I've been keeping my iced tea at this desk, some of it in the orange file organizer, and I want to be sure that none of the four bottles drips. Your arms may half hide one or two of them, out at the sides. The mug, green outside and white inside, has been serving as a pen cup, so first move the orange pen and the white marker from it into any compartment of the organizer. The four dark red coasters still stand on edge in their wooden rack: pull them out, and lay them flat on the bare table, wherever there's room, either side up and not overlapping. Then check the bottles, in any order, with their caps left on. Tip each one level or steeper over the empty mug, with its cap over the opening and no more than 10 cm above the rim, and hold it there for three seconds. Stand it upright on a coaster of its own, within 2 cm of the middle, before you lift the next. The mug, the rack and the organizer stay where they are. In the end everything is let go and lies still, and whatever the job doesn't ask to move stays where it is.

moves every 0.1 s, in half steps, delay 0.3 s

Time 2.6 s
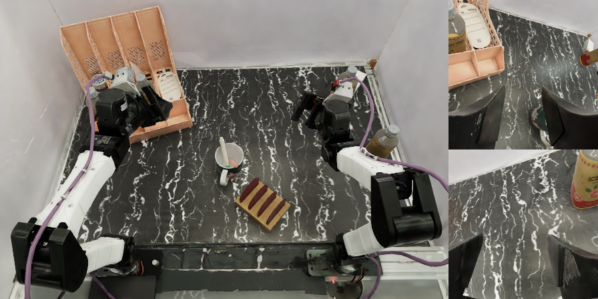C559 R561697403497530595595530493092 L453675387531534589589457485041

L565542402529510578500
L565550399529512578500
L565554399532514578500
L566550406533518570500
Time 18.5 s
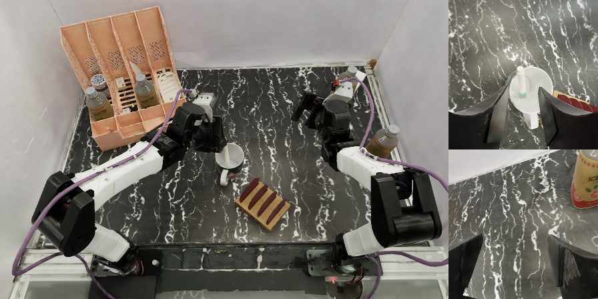C559 R561697403497530595595530493092 L491698376548559565588466466039

L516526526
L510512517
L505510511
L503512508
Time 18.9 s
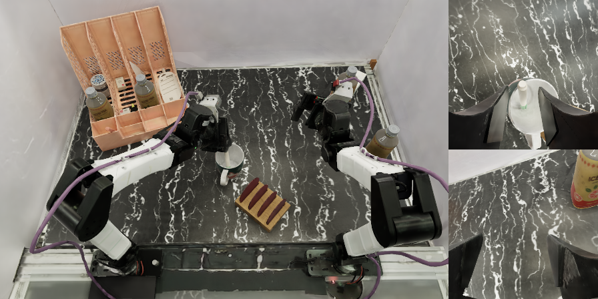C559 R561697403497530595595530493092 L494705380547561564588466467039

L502512506
L502514506
L501512504
L500510503
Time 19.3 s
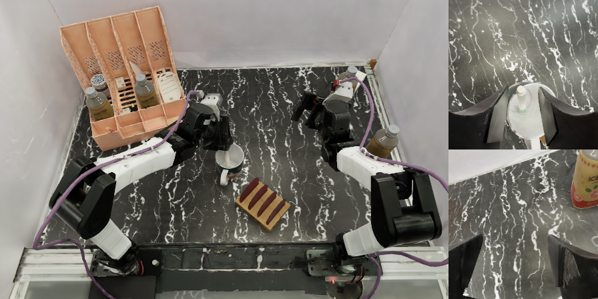C559 R561697403497530595595530493092 L495704381547560564588466467039

L500504503499500498461
L500500500500500500461
L500500500500500500474
L500502500500500500488
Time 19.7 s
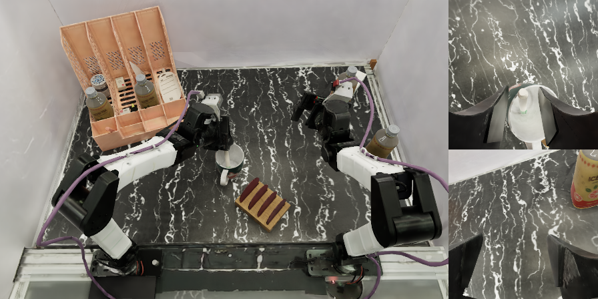C559 R561697403497530595595530493092 L495706381547561563588466467026

L500502500500500500488
L500500500500500500488
L498472501
L498442501
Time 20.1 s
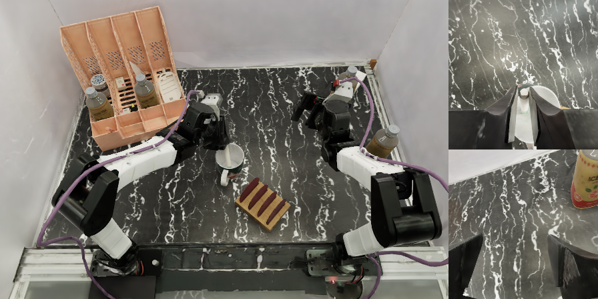C559 R561697403497530595595530493092 L495706382548561563588465467014

L494424502500500503490
L488418497
L479416488495502506490
L474412484493502507490
L476408490493502507490
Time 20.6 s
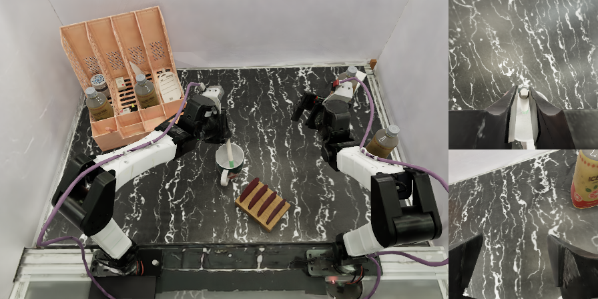C559 R561697403497530595595530493092 L496697384548559564587465467014

L479410491493502507490
L483430493495502506490
L487454495496502505490
L487492492495502506490
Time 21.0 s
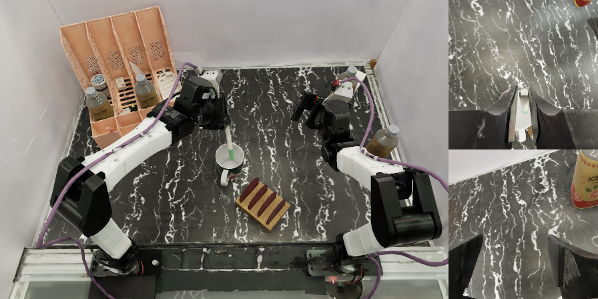C559 R561697403497530595595530493092 L496681387548559565587464468014

L487514489491502509490
L490520490494502509490
L491516491494502509490
L493512493497502507490
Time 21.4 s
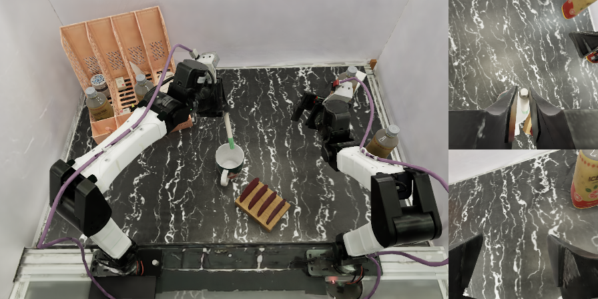C559 R561697403497530595595530493092 L495673387549558566587463468014

L493510493497502507490
L494508495499502506490
L495508496
L498504497
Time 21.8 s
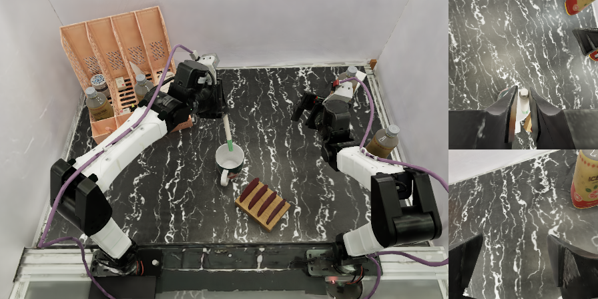C559 R561697403497530595595530493092 L494675387548560564588464468014

hold
hold
hold
hold
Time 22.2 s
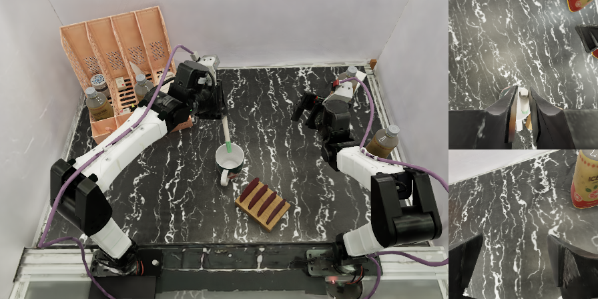C559 R561697403497530595595530493092 L494675386548561564588465468014

L482488506504500499490
L465474513509502499490
L430458533516498498490
L402444548522494496490
L372430558532490497490
L355424562539490496490
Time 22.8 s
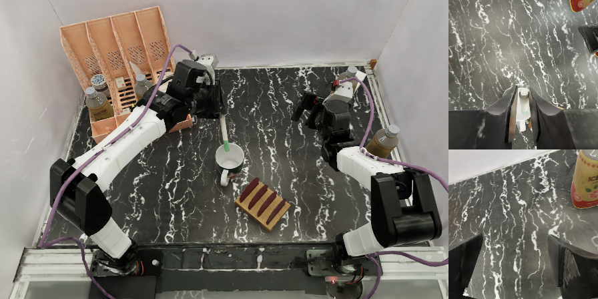C559 R561697403497530595595530493092 L490675389546560565589467468014

L343430559543488499490
L340436555547488501490
L338444542551488505490
L338446535554488510490
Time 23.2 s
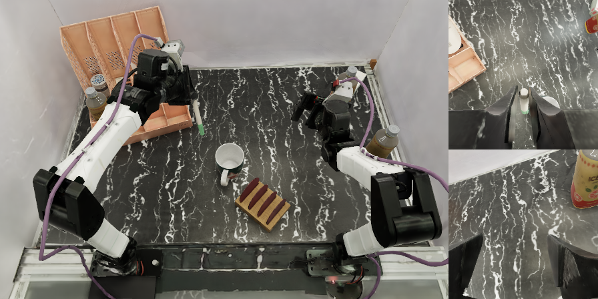C559 R561697403497530595595530493092 L465667400538551577592471474014

L338446521559486517490
L334444513564486521490
L337452492564484528490
L336456477563484533490
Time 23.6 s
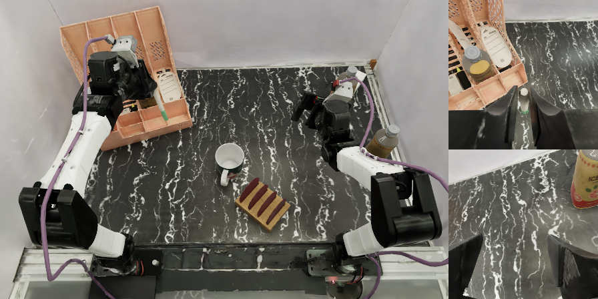C559 R561697403497530595595530493092 L436665405524538589596479483014

L355472459557484535490
L371482447550486535490
L404502446542490531490
L429516450534492527490
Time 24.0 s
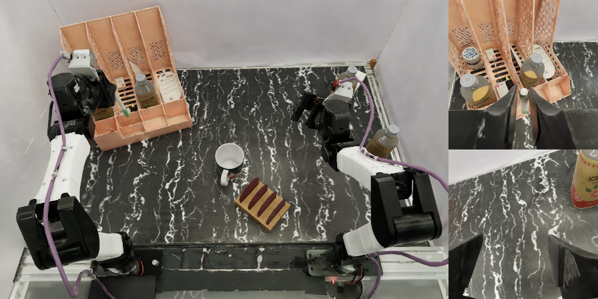C559 R561697403497530595595530493092 L406667402506520598600494495014

L463538470524498520490
L483556487517500513490
L498558501514504510490
L499568506512504506490
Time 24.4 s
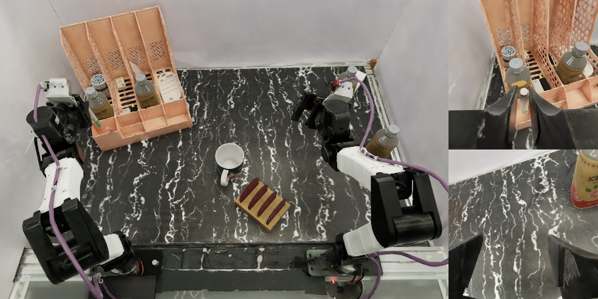C559 R561697403497530595595530493092 L391677393495509599600505504014

L501564504511504505490
L501550502511502505490
L499530506513502505490
L497520507513502505490
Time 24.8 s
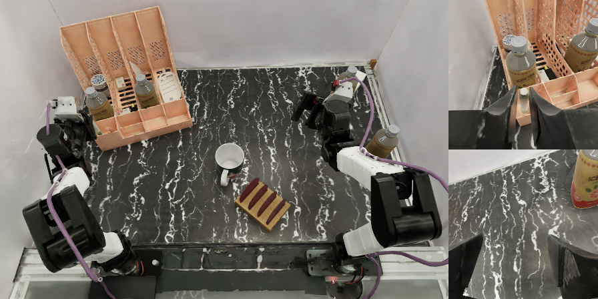C559 R561697403497530595595530493092 L390692393496510599600505504014

L499520508510502503490
L499524506506502501490
L500514503
L503504500
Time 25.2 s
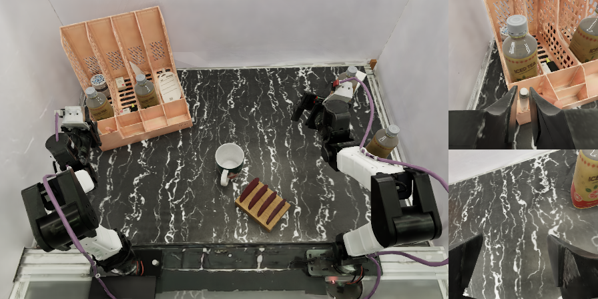C559 R561697403497530595595530493092 L390698394496509600600505504014

L503496498
L505496497
L505498497
L505500497
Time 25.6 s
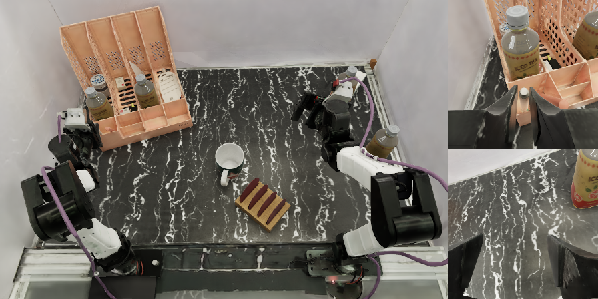C559 R561697403497530595595530493092 L389700395496508600600506504014

L505500497502502499522
L503500498502502499522
L502500499499502498520
hold
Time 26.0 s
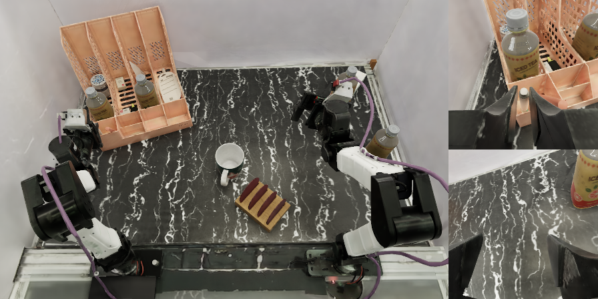C559 R561697403497530595595530493092 L390699394496507600600506504014

hold
hold
hold
hold
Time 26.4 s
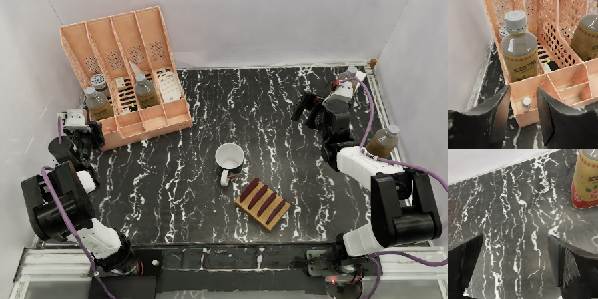C559 R561697403497530595595530493092 L390699394497506600600507503034

hold
hold
hold
L498494501
L498492501
